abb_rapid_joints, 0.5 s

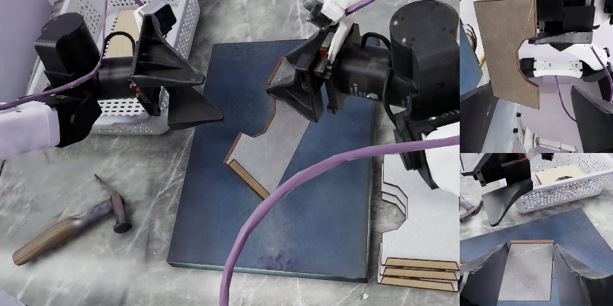R joints 18 93 45 46 -52 1, 356 -47 204, 34 94 -2, 94 -34 -4, 49. L joints -13 104 56 32 73 -74, 331 57 203, 7 -99 -8, -2 -8 100, 85. Camera -19 -189 717, 43 33 -84, 13 -95 -30
T_ROB_R: MoveAbsJ [17.6,92.7,45.1,45.9,-51.8,1.4], vmax, fine, tool0;
T_ROB_R: g_MoveTo 49.1;
T_ROB_L: MoveAbsJ [-12.7,103.5,55.9,31.6,72.8,-73.6], vmax, fine, tool0;
T_ROB_L: g_MoveTo 85.2;

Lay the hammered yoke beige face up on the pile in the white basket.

T_ROB_R: MoveAbsJ [16.7,92.3,42.4,71.6,-46.0,17.0], vmax, fine, tool0;
T_ROB_R: g_MoveTo 6.4;
T_ROB_L: MoveAbsJ [-18.2,107.5,50.5,59.1,61.2,-94.3], vmax, fine, tool0;
T_ROB_L: g_MoveTo 85.5;
